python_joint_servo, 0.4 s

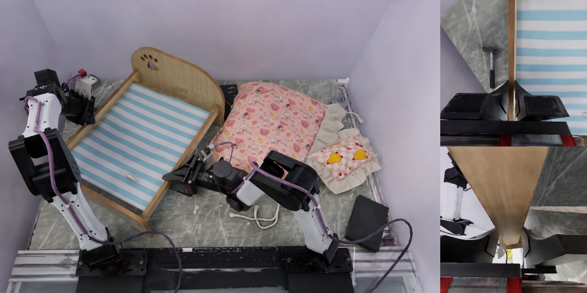R joints 53 123 45 71 -17 89, 231 145 98, 34 93 -12, -5 -10 -99, 50. L joints 22 115 96 -46 26 43, 449 421 124, 53 -28 -80, -47 -88 0, 12. Camera -173 19 969, 52 -3 -86, -2 -100 3
right.servo_j([0.932, 2.150, 0.788, 1.234, -0.299, 1.556])
right.gripper.move(0.050)
left.servo_j([0.380, 2.000, 1.671, -0.795, 0.462, 0.756])
left.gripper.move(0.012)

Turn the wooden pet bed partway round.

right.servo_j([0.801, 2.153, 0.893, 1.131, -0.574, 1.527])
right.gripper.move(0.007)
left.servo_j([0.452, 1.854, 1.530, -0.768, 0.387, 0.657])
left.gripper.move(0.000)
